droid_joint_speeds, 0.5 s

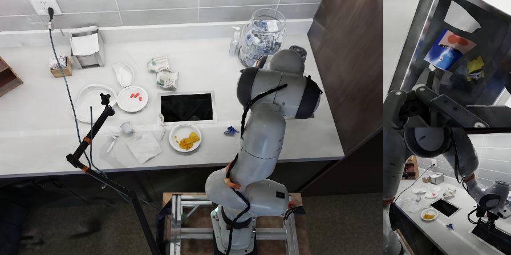R joints -12 27 -11 -120 10 147 32, 537 -232 43, -1 0 -100, 89 46 -1, 88. Camera -231 168 1257, 45 0 -89, 1 -100 0

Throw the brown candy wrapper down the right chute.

[0.16, -0.17, -0.07, -0.08, -0.21, 0.03, 0.27, 0.00]
